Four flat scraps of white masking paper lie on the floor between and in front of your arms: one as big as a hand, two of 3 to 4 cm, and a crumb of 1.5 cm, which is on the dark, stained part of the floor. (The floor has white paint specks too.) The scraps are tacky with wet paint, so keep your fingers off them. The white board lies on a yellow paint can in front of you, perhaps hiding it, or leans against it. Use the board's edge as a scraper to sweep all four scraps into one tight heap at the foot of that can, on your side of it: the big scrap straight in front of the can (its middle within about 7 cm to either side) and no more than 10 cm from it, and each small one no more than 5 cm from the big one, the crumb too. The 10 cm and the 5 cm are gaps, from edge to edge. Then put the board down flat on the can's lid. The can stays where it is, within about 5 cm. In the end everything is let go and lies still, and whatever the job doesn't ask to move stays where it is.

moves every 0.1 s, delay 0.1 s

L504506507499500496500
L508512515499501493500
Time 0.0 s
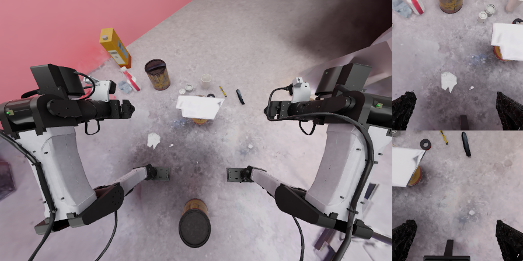C573 R582605304503589546600498499094 L420602307503587550600498499094

L515522528498502487500
L522530537498503481500
L530537549498504474500
L536540556499504470500
L540541561500504467500
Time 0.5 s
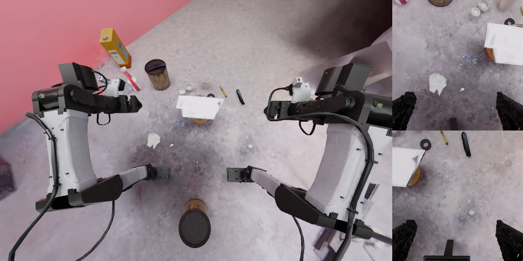C573 R582605304503589546600498499094 L424614318516589543598482499094

L543541562501504465500
L545539561502505464500
L546538560502505463500
L547538559503505462500
L547539558503505461500
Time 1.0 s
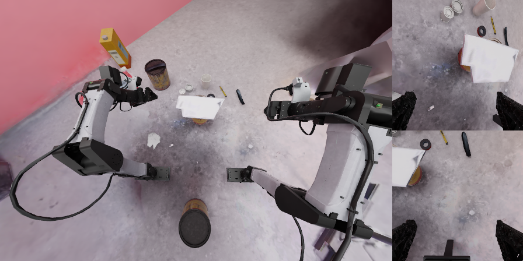C573 R582605304503589546600498499094 L435635340549579538585447500094

L547539556502506461500
L546538555503506460500
L544536552503507460500
L542529552505507461500
L536518547506508464500
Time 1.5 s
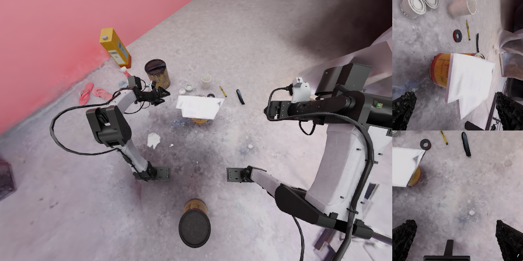C573 R582605304503589546600498499094 L449662360577554534556417504094

L532510541507509468500
L525500530507509473500
L520496521506509478500
L515490511505508484500
L511487505505507489500
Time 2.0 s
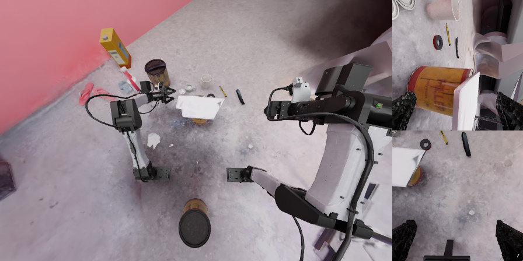C573 R582605304503589546600498499094 L457673373590528532530404501094

L509487500504506492500
L508489499503506494500
L508492498502506495500
L507493498502506495500
L507497496501505496500
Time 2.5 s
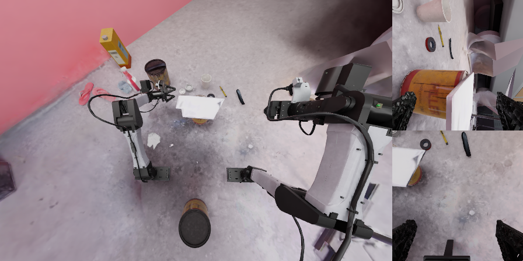C573 R582605304503589546600498499094 L458670375592522531525403497094

L505502494499503497500
L502504496
L500503497
L499503498
L499503499
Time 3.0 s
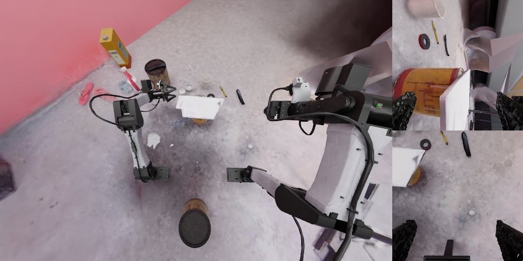C573 R582605304503589546600498499094 L460669374594519528521402495094

L499503499
L499503499
L499503499
L499502499
hold
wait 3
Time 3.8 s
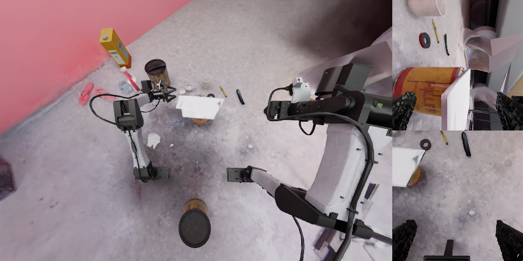C573 R582605304503589546600498499094 L460670374594519528521402496094

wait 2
L507500497500502500500
L515501493500504500500
L526502487500507500500
L536503482500510500500
L541502479500511500500
L540501477500511500500
L532500479499510500500
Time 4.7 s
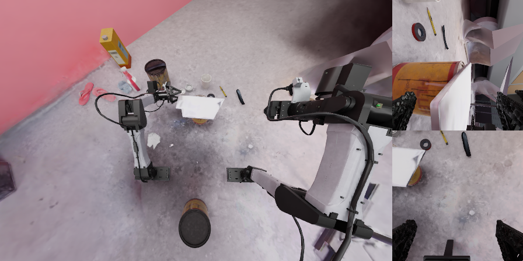C573 R582605304503589546600498499094 L471672370596520520521403493094

L525498483499508499500
L514495489500505499500
L507493493500503499500
L503493495
L503492496
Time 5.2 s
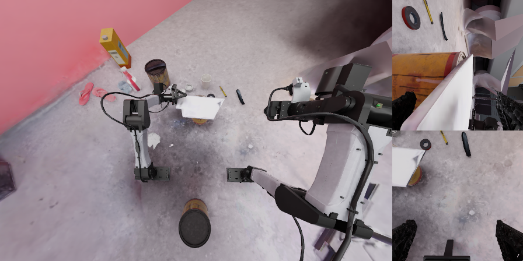C573 R582605304503589546600498499094 L478674365597520513521403493094

L503492496
L503491496
L503491497
L502491497
L502492498
L501492500
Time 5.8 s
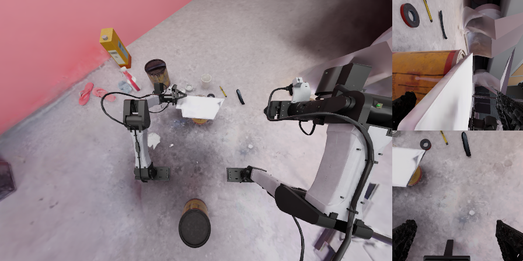C573 R582605304503589546600498499094 L479674364597520512521402493094

L501492501
L500492502
L500492502
L500494502
L500497502
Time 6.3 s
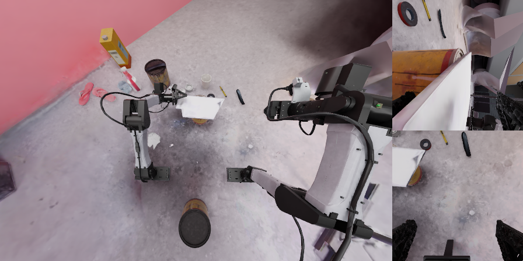C573 R582605304503589546600498499094 L479672364597520511520402493094

hold
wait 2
L498492500
L496483499500500501500
L486470495503498504500
L476459492507495506500
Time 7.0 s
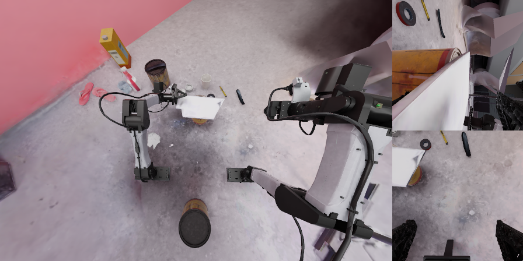C573 R582605304503589546600498499094 L479670364597520511521402493094

L459456484511492510500
L442462478512488513500
L430471474512485516500
L427478470511484518500
L430481466511484519500
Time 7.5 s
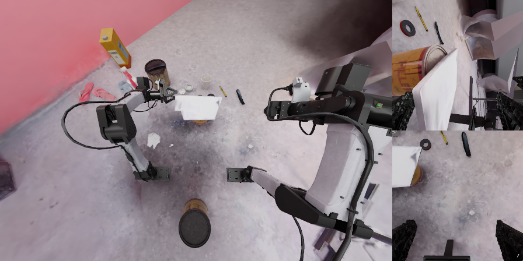C573 R582605304503589546600498499094 L463649355594526524531407481094

L433483464510485520500
L433490461510485524500
L431495459509484527500
L435510456507485531500
L438522454505487534500
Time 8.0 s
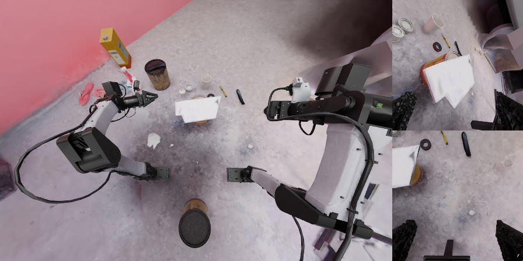C573 R582605304503589546600498499094 L437634341578539549556422472094

L444536454502489536500
L447544453499491537500
L449548454497492538500
L450548454496493538500
L450547454496494538500
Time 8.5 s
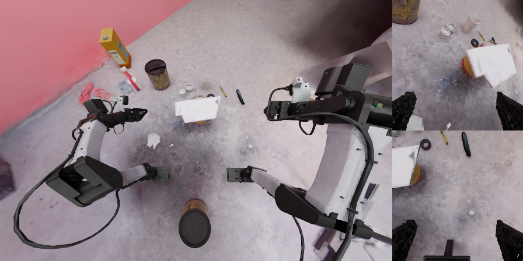C573 R582605304503589546600498499094 L418641323550561562585454476094

L449545455496495538500
L447541458496495539500
L446537461497495540500
L447533462497495539500
L447530462497495538500
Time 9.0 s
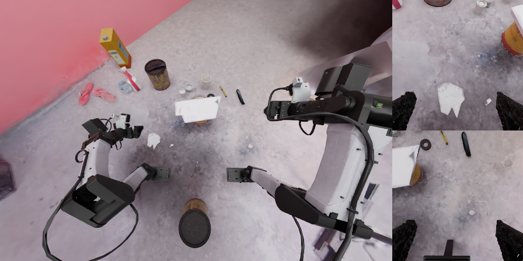C573 R582605304503589546600498499094 L405655304519576562598491481094

L452527467497495534500
L458525472497495530500
L468523479497495522500
L475522484497495515500
L479515491498495511500
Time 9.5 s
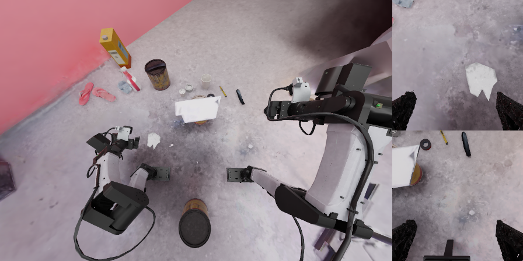C573 R582605304503589546600498499094 L395665292493579561596521484094

L482509495498495508500
L484505497499495506500
L485504496498495505500
L487506495498495504500
L488506495497495504500
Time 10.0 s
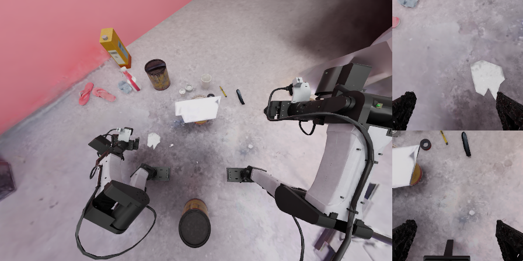C573 R582605304503589546600498499094 L393666292489578562595526485094

L490506495498496503500
L494505497498497501500
L496504498
L499503499
hold
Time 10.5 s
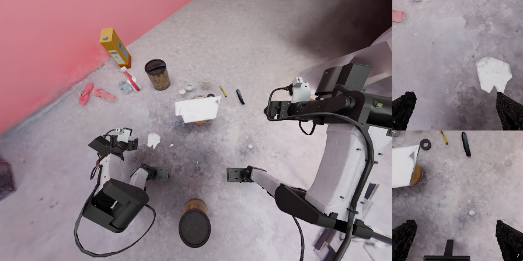C573 R582605304503589546600498499094 L390668291484579560595529488094

hold
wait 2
L502505500
L503510500500499500500
L509513500
L514513500500499499500
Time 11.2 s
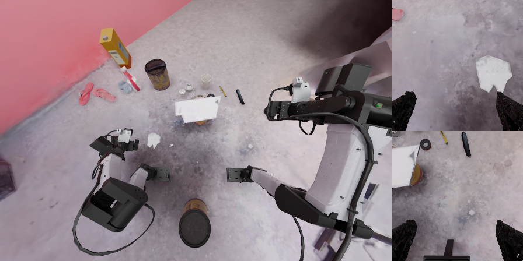C573 R582605304503589546600498499094 L390670290484579559595528488094

L519511498499499497500
L523509496498499495500
L527510491496498492500
L532514486493498488500
L534514482492496488500
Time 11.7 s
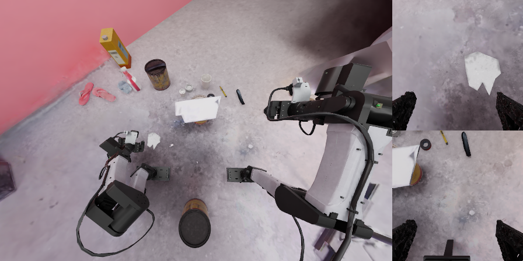C573 R582605304503589546600498499094 L398676288487581557596524487094

L534511482492495490500
L534506483493492492500
L533504483493490494500
L530504482493485496500
L527505480493481498500
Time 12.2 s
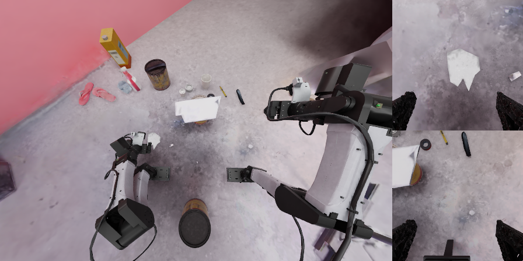C573 R582605304503589546600498499094 L410677285491584554598517489094

L529504483496480500500
L532502486500478502500
L546496495503481500500
L554490504506481497500
L551490504504480499500
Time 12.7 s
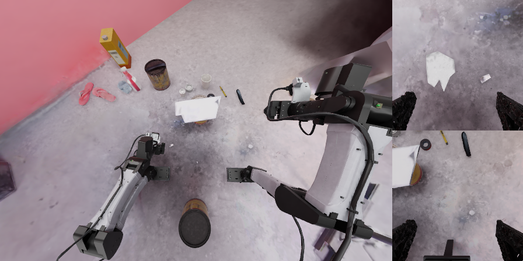C573 R582605304503589546600498499094 L433677283492584553598516489094

L549485508506479500500
L544485509508480503500
L541488505507482506500
L536488504506485509500
L532489501504487512500
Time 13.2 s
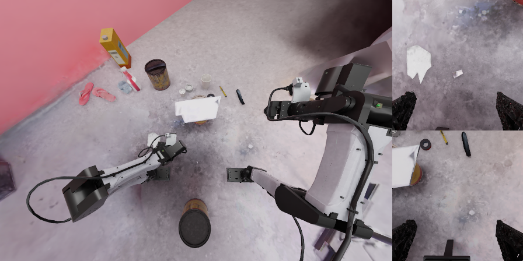C573 R582605304503589546600498499094 L456679282482586548598521497094

L529488501504489512500
L527488500503491513500
L524487501503492512500
L523486502503493513500
L522486502503494513500
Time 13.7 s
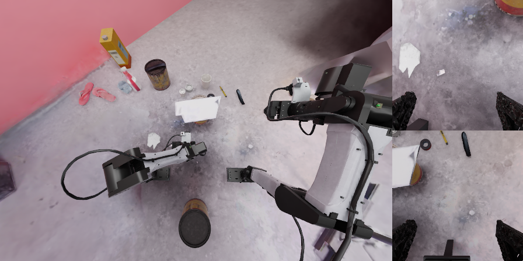C573 R582605304503589546600498499094 L475678284473584546596527507094

L522485502503494514500
L520485502503495515500
L519484503503496516500
L515482503502497518500
L512480503502497520500
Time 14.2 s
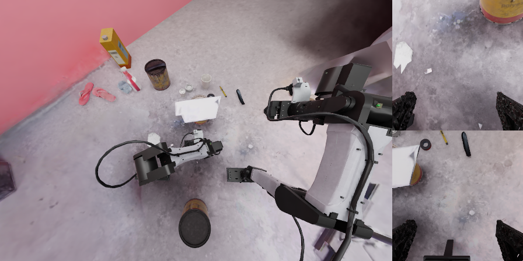C573 R582605304503589546600498499094 L492677286466583545594531514094

L506478503502498521500
L500476502502499522500
L493476500501500522500
L491476500501501521500
L489478499501502520500
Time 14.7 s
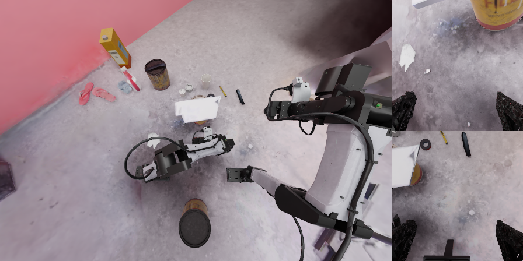C573 R582605304503589546600498499094 L502674289457579544590539519094

L489479499501502519500
L489478498501502516500
L489477497501502513500
L493473496500503508500
L498470495499503504500
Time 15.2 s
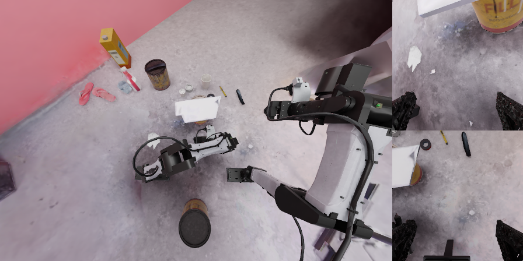C573 R582605304503589546600498499094 L503671290452577543588544519094

L518467492499506492500
L536465488497509482500
L553462487499514472500
L566461490502517465500
L574457497506518463500
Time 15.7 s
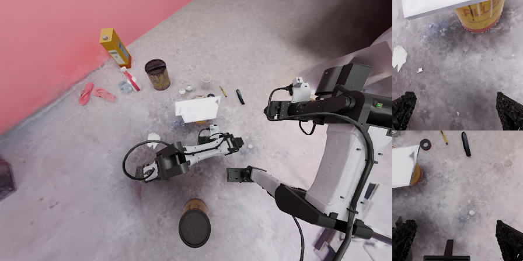C573 R582605304503589546600498499094 L514665289471584545596526513094

L576457502507518463500
L581453505507518464500
L585447505507518465500
L576452501510519464500
L568455498512520461500
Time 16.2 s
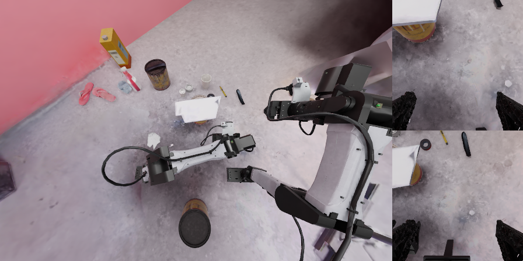C573 R582605304503589546600498499094 L541654291519583552598482495094

L554478490511520467500
L549493485509520471500
L565493486504517478500
L577489486499515485500
L591487488496514490500
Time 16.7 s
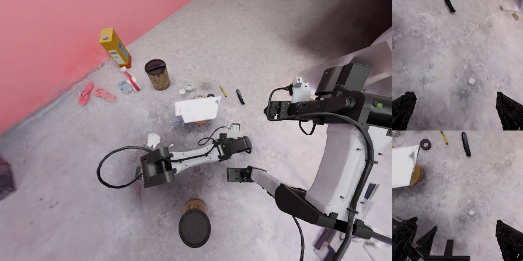C573 R582605304503589546600498499094 L557656290551570550586455475094

L591495486493513495500
L572511480492512500500
L554524476491511504500
L531532476492509506500
L519531480494507505500
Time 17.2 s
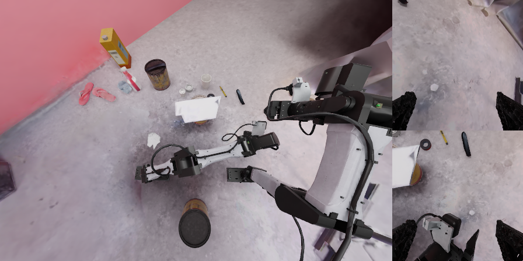C573 R582605304503589546600498499094 L591653290565564541576443468094

L507522483496504505500
L505510487498503503500
L505501488
L504500488
L504502488
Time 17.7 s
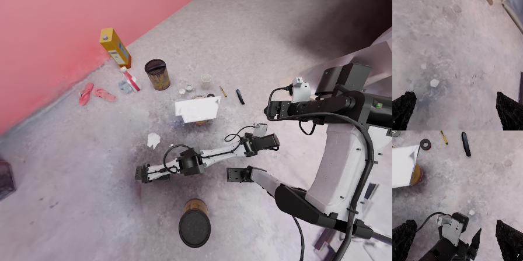C573 R582605304503589546600498499094 L593660288564568537577445468094

L504502488
L504502489
L502503493
L499504497
L499504501
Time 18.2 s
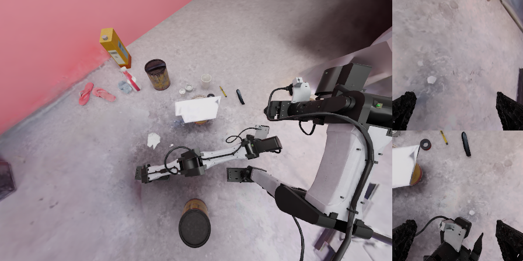C573 R582605304503589546600498499094 L594659285564568535576445467094

L499503503
L499502503
L500500502
L500497502
L500497502
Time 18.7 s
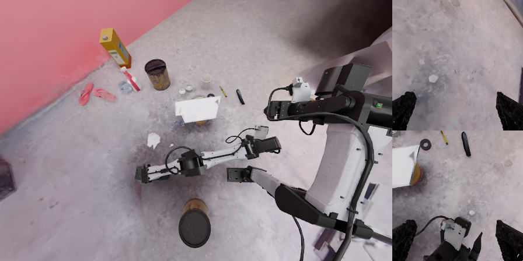C573 R582605304503589546600498499094 L594661284564569535577446467094

L500497501
L500497501
L501497500
L501497500
L500498500
L500498501
L500498501
L501498500
L501498500
L500498500
L502505501500500498500
L504512501501500496500
L503524501500500497500
L501528500
L502520501501500497500
L502518501
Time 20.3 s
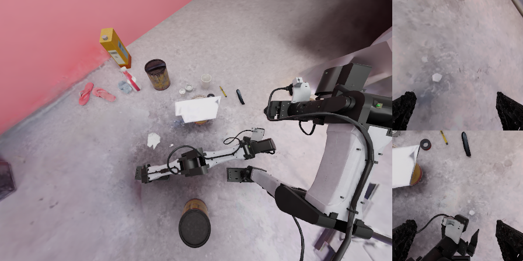C573 R582605304503589546600498499094 L593670284563570534578446467094

L501515502
L500515503
L496514507501500499500
L494512511
L488513514502500501500
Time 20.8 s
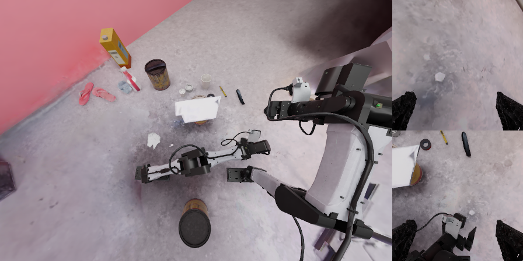C573 R582605304503589546600498499094 L592677284563569534577446467094

L483514516502500503500
L474516515503499509500
L467514514504499514500
L465506513505499514500
L462502514506499515500
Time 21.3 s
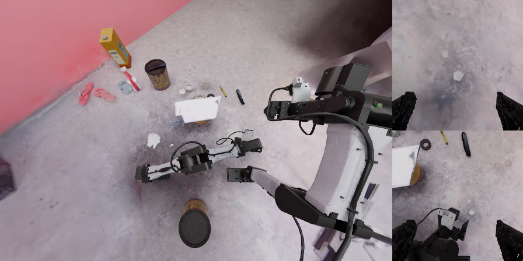C573 R582605304503589546600498499094 L585688287556576534583453469094

L459492518506498514500
L459480521507498511500
L460472522507496507500
L461470521508495505500
L460474518507494505500
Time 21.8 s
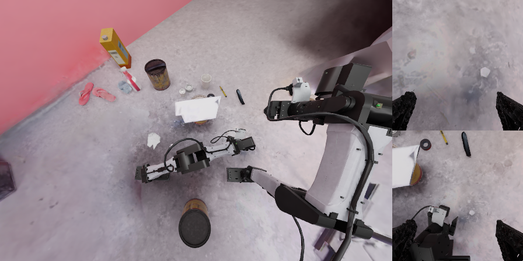C573 R582605304503589546600498499094 L571691290544582537589466469094

L459479516507494505500
L458481515506494505500
L458481516506493505500
L459479516506493504500
L460479515506493503500
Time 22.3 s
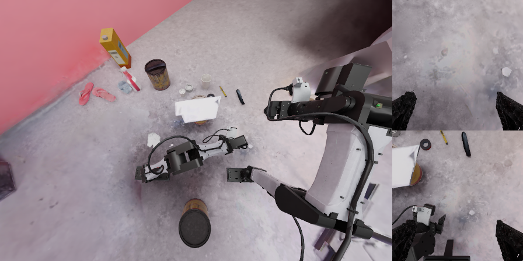C573 R582605304503589546600498499094 L555689293534585540593475474094

L457481514506492502500
L456482514505492501500
L454484514505492500500
L454485515505492499500
L454485514505492498500
